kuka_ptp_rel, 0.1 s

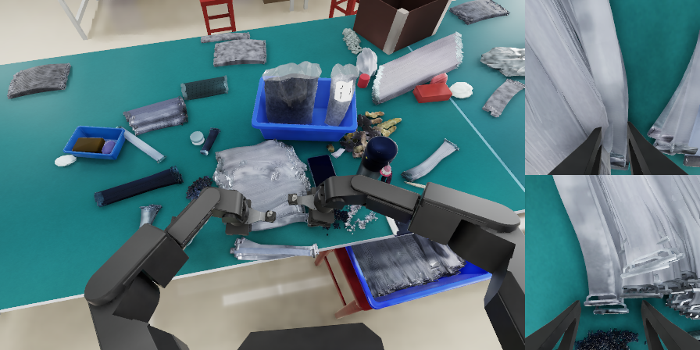R joints -63 18 84 -71 -60 29 62, 587 -8 13, 4 27 -96, 99 -13 1, 59. L joints 59 -38 -72 76 45 -60 -61, 570 200 16, 5 -11 -99, -99 14 -7, 23. Torso joints 90. Base. Camera 261 133 795, 53 0 -85, -7 -100 -4

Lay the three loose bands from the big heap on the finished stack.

R: GRIP(59.5)
L: PTP_REL {A1 0.15, A2 -0.13, A3 0.03, A4 0.18, A5 0.55, A6 -0.03, A7 -0.45}
L: GRIP(0.0)
